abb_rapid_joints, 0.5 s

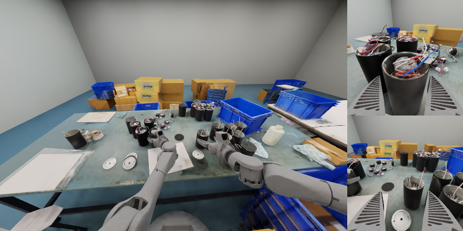R joints -64 -76 -24 -140 71 -7 -46, 535 -203 224, 88 13 -46, 15 -99 0, 111. L joints 41 -12 17 -72 -10 11 50, 690 182 104, 79 44 -42, 49 -87 0, 119. Base. Camera 55 24 733, 84 -1 -55, -1 -100 -1
T_ROB_R: MoveAbsJ [-63.9,-76.3,-24.0,-139.6,71.3,-6.8,-45.9], vmax, fine, tool0;
T_ROB_R: g_MoveTo 111.0;
T_ROB_L: MoveAbsJ [40.7,-12.1,16.8,-72.3,-10.1,11.3,49.5], vmax, fine, tool0;
T_ROB_L: g_MoveTo 119.0;
Set_base [0.0,0.0,0.0];

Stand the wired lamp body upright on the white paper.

T_ROB_R: MoveAbsJ [-63.9,-76.4,-23.9,-139.7,71.7,-6.7,-45.7], vmax, fine, tool0;
T_ROB_R: g_MoveTo 111.9;
T_ROB_L: MoveAbsJ [40.7,-12.1,16.8,-72.3,-10.1,11.1,49.5], vmax, fine, tool0;
T_ROB_L: g_MoveTo 78.7;
Set_base [-0.1,0.0,0.0];
